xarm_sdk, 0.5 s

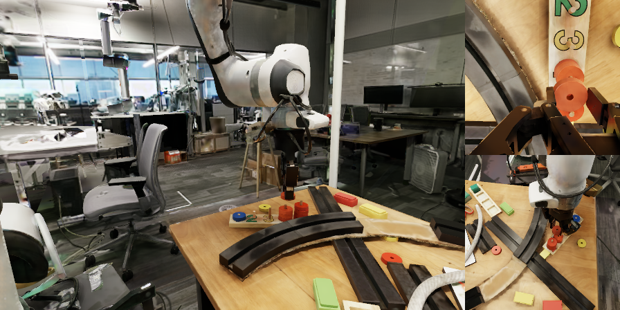R 577 103 94, 0 1 -100, 71 71 0, 36. Camera 83 -277 338, 62 75 -23, 77 -64 -3
arm.set_servo_cartesian([577.0, 102.8, 93.9, 179.8, -0.6, 135.1])
arm.set_gripper_position(365)

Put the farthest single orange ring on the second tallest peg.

arm.set_servo_cartesian([578.6, 110.8, 81.3, 179.7, 0.0, 135.0])
arm.set_gripper_position(252)
